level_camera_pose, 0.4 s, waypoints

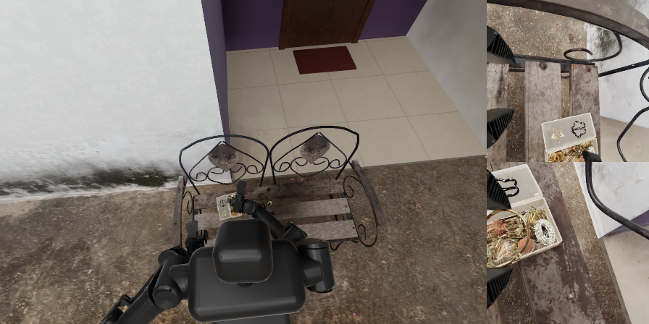R -77 1421 436, -15 93 32, 97 21 -16, 64. L -261 1275 221, -8 85 53, 99 3 10, 52. Camera 1477, -2 89 45, 100 2 0
R481855359485593532597521484064 L435819305492585553599503510052

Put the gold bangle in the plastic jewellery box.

R477860360486593534596521483079 L435819305492584553599503511053
